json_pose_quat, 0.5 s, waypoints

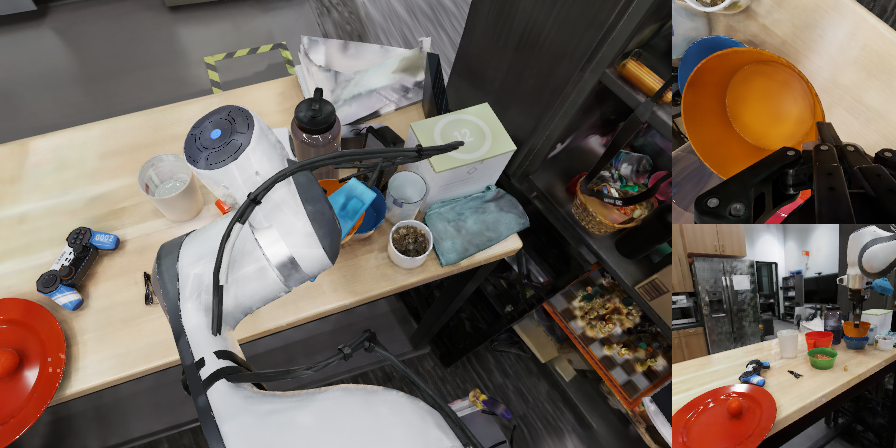R 403 -12 146, 13 -23 -97, -52 81 -26, 1. Camera 96 49 773, 43 -16 -89, -33 -94 1
{"arm": {"position": [0.403, -0.012, 0.146], "rotation": [0.029, -0.279, 0.951, -0.128], "gripper": 0.001}}

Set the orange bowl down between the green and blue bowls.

{"arm": {"position": [0.385, 0.048, 0.093], "rotation": [0.033, -0.270, 0.954, -0.125], "gripper": 0.000}}
